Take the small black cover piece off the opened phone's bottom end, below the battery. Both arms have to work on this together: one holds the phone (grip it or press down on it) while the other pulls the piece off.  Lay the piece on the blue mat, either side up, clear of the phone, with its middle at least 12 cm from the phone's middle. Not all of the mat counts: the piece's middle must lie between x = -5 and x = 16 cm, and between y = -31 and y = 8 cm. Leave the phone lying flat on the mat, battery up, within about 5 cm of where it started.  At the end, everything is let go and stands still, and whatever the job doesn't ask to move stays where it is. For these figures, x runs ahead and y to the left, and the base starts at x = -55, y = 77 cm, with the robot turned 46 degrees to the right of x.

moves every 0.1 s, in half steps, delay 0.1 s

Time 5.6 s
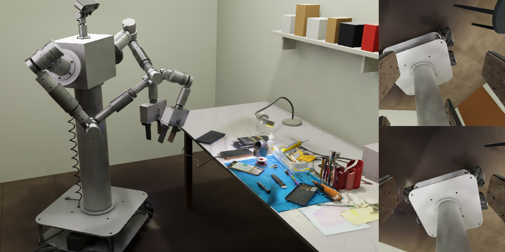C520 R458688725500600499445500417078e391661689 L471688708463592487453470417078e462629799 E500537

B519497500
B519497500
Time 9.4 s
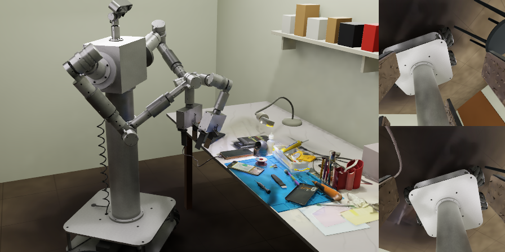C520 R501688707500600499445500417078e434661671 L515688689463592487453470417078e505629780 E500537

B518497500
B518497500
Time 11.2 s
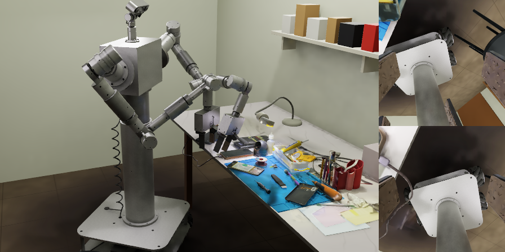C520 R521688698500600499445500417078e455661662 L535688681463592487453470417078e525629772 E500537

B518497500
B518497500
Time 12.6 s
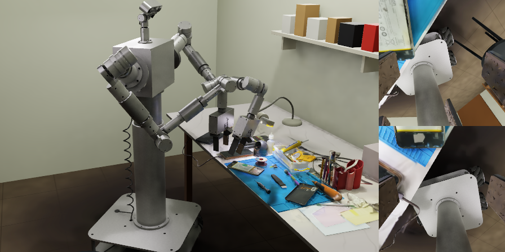C520 R537688691500600499445500417078e470661655 L550688674463592487453470417078e541629765 E500537

B509499500
hold
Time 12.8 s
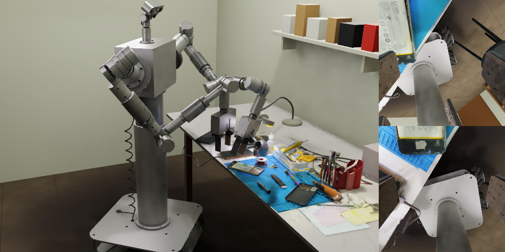C520 R539688690500600499445500417078e472661655 L552688673463592487453470417078e543629764 E500537

hold
hold
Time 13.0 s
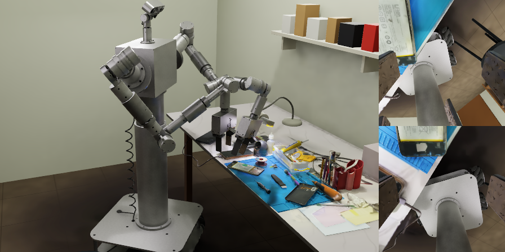C520 R539688690500600499445500417078e473661654 L553688673463592487453470417078e543629764 E500537

hold
R508514500 L507512502502500501460
R515524500 L516524504502500501460
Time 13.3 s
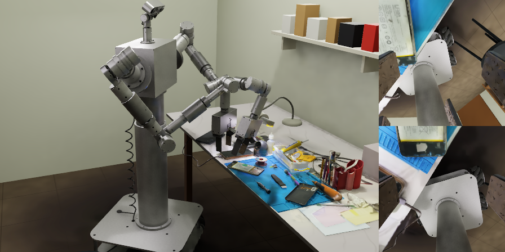C520 R540689690500600500445500417078e473661654 L553689673463592488453470417069e543629764 E500537

R521542502 L526538505500500500460
R528554502e512500478 L533550507500498500465
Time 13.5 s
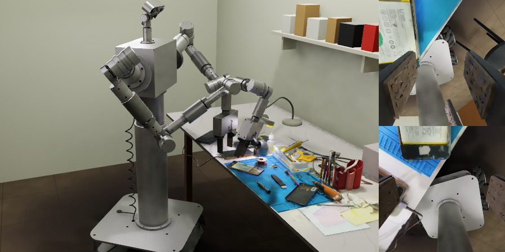C520 R541692691500600500445500417078e473661654 L555692674462592489453470417036e544628763 E500537

R527556500e515500474 L531552507500498500478
R527552498498500501500 L528548504500500500494
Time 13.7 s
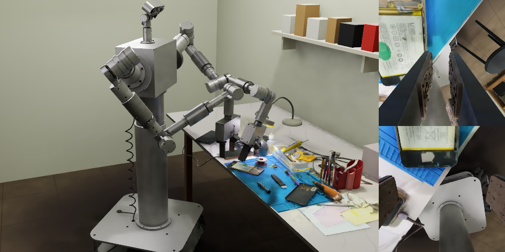C520 R543696691500600500444500417078e473662653 L558696674462592488454470416014e545627763 E500537

R516540499 L520536502
R508530500 L513524500
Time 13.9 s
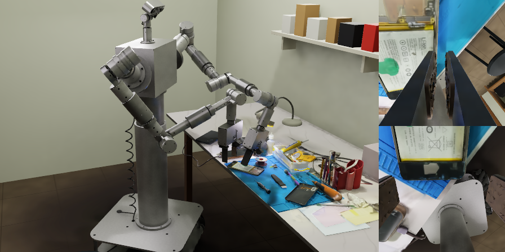C520 R547703691499600500445499417078e474662651 L561702675462592489454471416007e545625762 E500537

R505520503 L504516501
R504514505e511498486 L500512500
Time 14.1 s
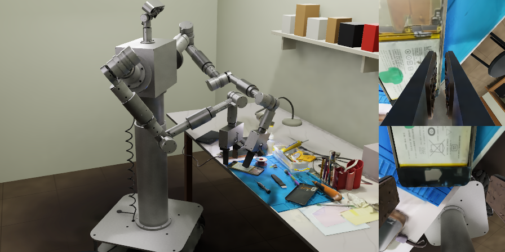C520 R548705691500600500444499417078e474662650 L563705675462592489454471416006e545624762 E500537

R503510503e512498484 L500508500
R504506501 L500506500
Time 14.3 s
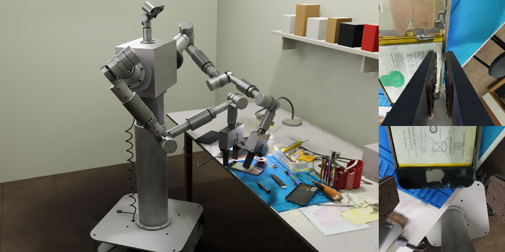C520 R548707692499600500444499417078e474662650 L563705675462592488454471416006e545624761 E500537

R503504503 L500506500
R501504504 L500506500
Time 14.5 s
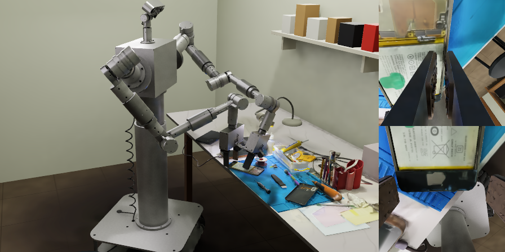C520 R548707692500600499444499417078e475662649 L563706675462592488454471416006e545624761 E500537

R501504504 L499504498
R501504504 L499504498
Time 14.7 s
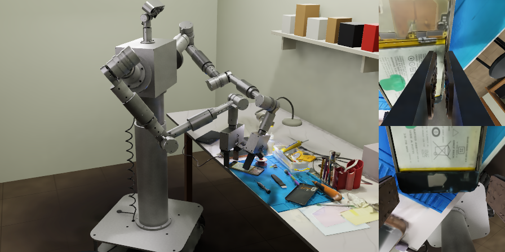C520 R548708692500600499444499417078e475662649 L563707675462592488454471416006e545623761 E500537

Re509498489
Re509498489
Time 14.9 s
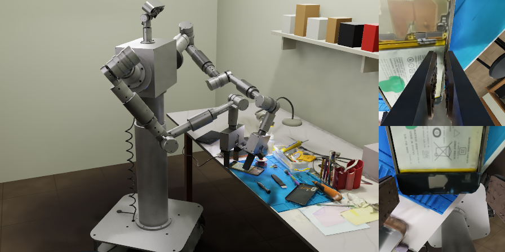C520 R548708692500600499444499417078e475662648 L563707675462592488454471416006e545623761 E500537

hold
hold
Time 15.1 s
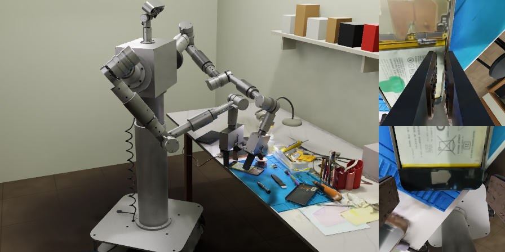C520 R548708693500600499445499417078e476662648 L563707675462592488454471416006e545623761 E500537

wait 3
R502502499 L500502500
R502504501
R501504502 L500504500
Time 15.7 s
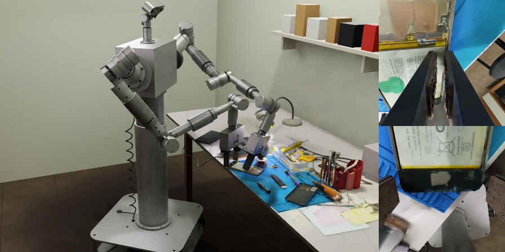C520 R548709693500600499445499417078e476662648 L563707675462592488454471416006e545623761 E500537

R500504500 L500506500
R500504500
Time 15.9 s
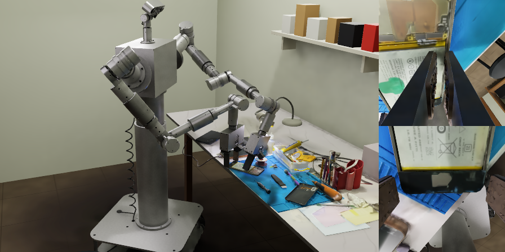C520 R549709693500600499445499417078e476662648 L563707675462592488454471416006e545623761 E500537

R500504500
Re507498489
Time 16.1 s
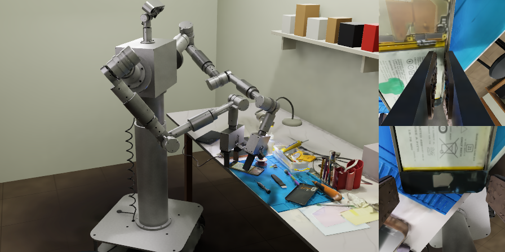C520 R549709693500600499445499417078e476662647 L563707675463592488454471416006e545623760 E500537

Re507498489
hold
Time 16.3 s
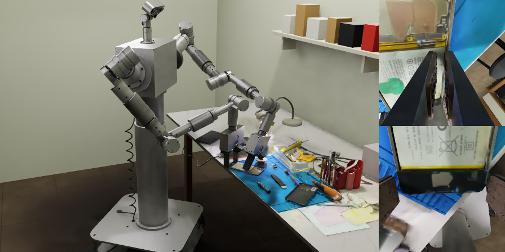C520 R549709693500600499444499417078e476662647 L563707675463592488454471416006e545623760 E500537

hold
hold
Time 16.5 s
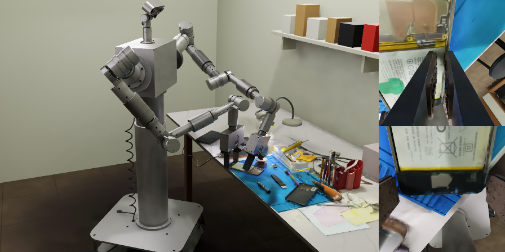C520 R549709693500600499444499417078e477662646 L563707675463592488454471416006e545623760 E500537

R500502500500500500495
R500502500500500500495
R500500500500500500495
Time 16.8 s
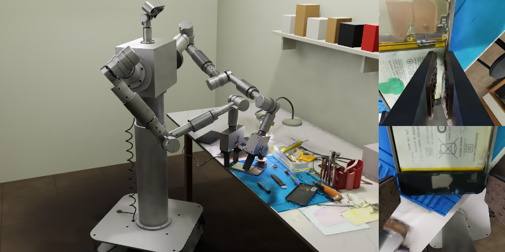C520 R549709693500600499444499417075e477662646 L563707675463592488454471416006e545623760 E500537

R500500500500500500495
R500500500500500500495
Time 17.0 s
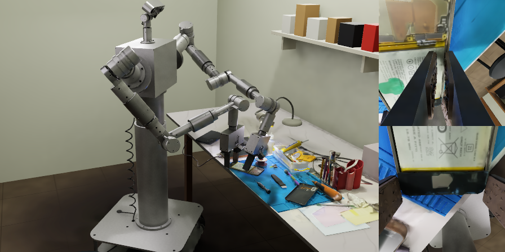C520 R549709693500600499444499417071e477662646 L563707675463592488454471416006e545623760 E500537

R500500500500500500495
R500500500500500500495
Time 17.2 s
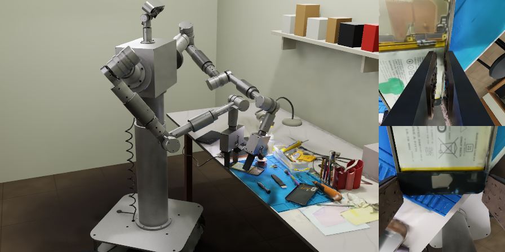C520 R549709693500600499444499417070e477662646 L563707675463592488454471417006e545623760 E500537

R500500500500500500495
R500498500500500500508
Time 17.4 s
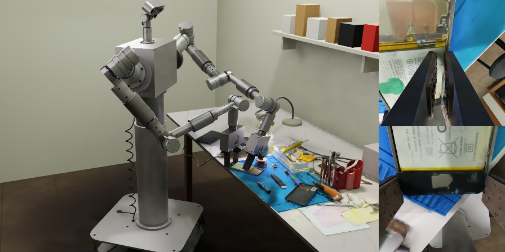C520 R549709693500600499444499417070e477662646 L563707675463592488454471417006e545623760 E500537

R500494500
R500492500
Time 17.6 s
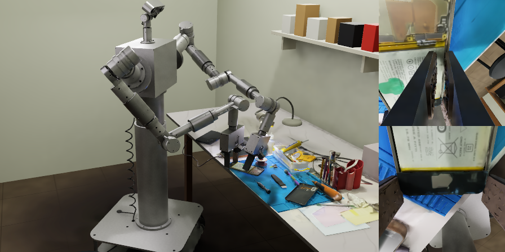C520 R549709693500600499444499417070e477661646 L563707675463592488454471417006e545623760 E500537

R500492500
R500492500
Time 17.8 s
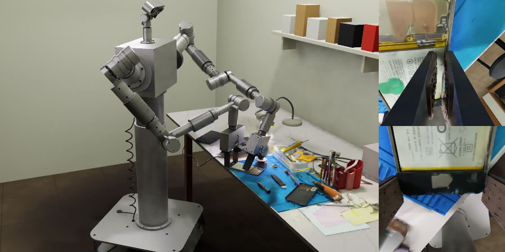C520 R549709693499600499445499417070e477661646 L563707675463592488454470417006e545623760 E500537

R500492500
R500492500
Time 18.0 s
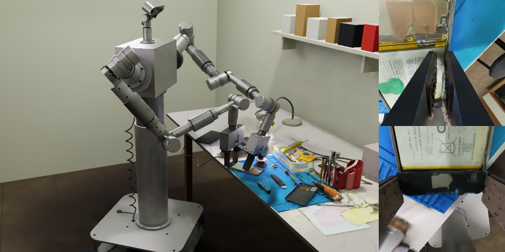C520 R549708693499600499445499417070e477661646 L563707675463592488454470417006e545623760 E500537

R500490500
R500484500e512496492
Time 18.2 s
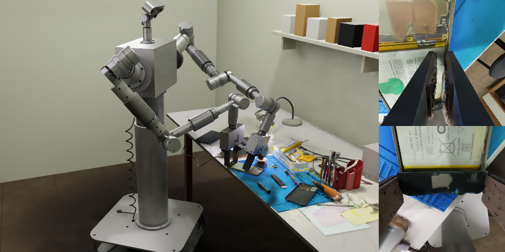C520 R549707693499600499445499417070e478661646 L563707675463592488454470417006e545623760 E500537

R500480500e514494492
R502478499
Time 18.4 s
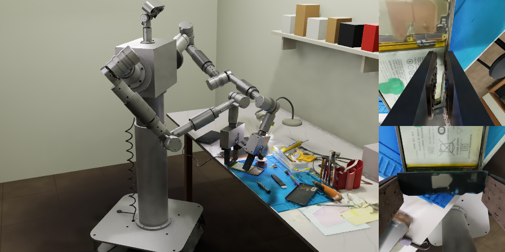C520 R549706693499600499444499417070e478661646 L563707675463592488454470417006e545623760 E500537

R500478500
R500484500
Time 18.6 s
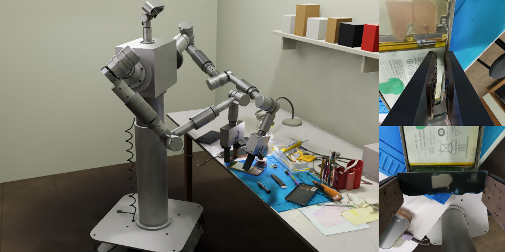C520 R549703693499600499445499417070e480660645 L563707675463592488454470417006e545623760 E500537

R500490500
R500494500
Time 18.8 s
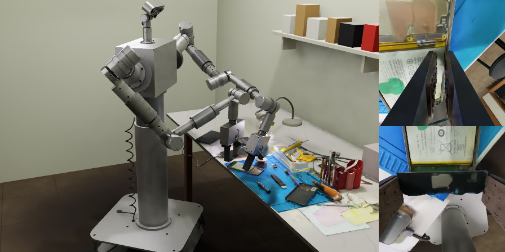C520 R548702693499600499445499417070e480660645 L563707675463592488454470417006e545623760 E500537

hold
hold
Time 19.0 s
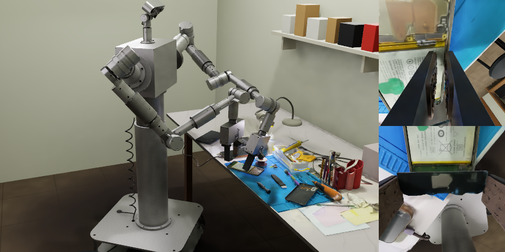C520 R549701693499600499445499417070e480660645 L563707675463592488454470417006e545623760 E500537

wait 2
R493498492500492500500 L500494500502494501500
R487496485500484500500 L501488502504488501500
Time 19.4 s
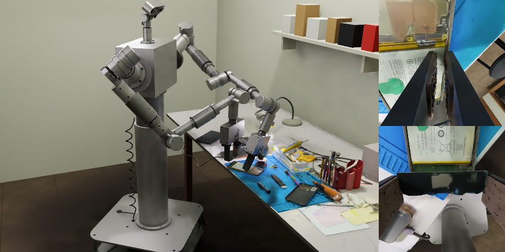C520 R548701692500600499446499416070e480660645 L563707675463592488454471416006e545623761 E500537

R476494468501470502500 L497476505514464504500
R465492452501458502500 L494468508525442507500
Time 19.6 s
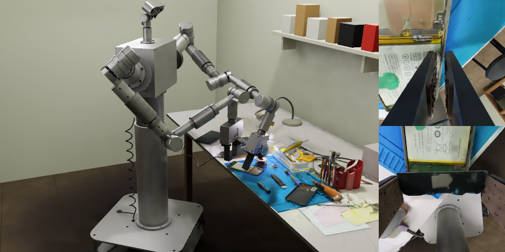C520 R547700690499600500453499412070e480661643 L562706674462592487462472412006e545624761 E500537

R467490424498444501500 L489466520533424511500
R469488405498430501500 L486464529535414512500
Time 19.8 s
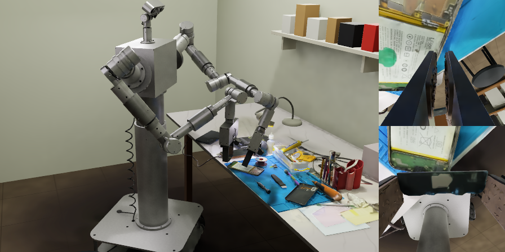C520 R543699685499600500470499405070e478662636 L561702676462592488487482403006e545627764 E500537

R498488384500420500500 L482474543537408512500
R526488373500414500500 L479480548539404511500
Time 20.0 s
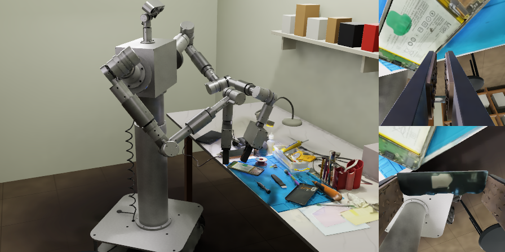C520 R541697675499600500499500400070e478662625 L560698679462592487522496402006e544632767 E500537

R560488381500452500500 L478490551523444508500e491550547
R582490392500490500500 L480496550507484504500e498540549
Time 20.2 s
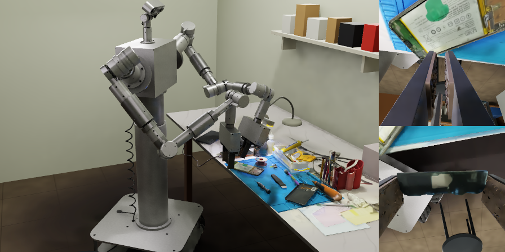C520 R544696661499600499526500403070e480659614 L558696684463592487550508414006e543638772 E500537

R603498412 L485500546
R614504430e556460493 L488500541
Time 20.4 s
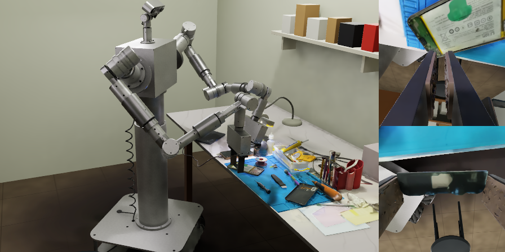C520 R554696651498600499529500404070e484655608 L555695689462592487553510416006e542642776 E500537

R610512450e557462510 L490500530
R600520465 L494502521
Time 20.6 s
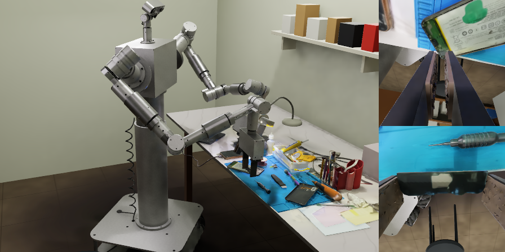C520 R563697645498600500529500404070e488652607 L554695692462592487553511416006e541645779 E500537

R582530479 L498502509e513502517
R565534488 Le519496513
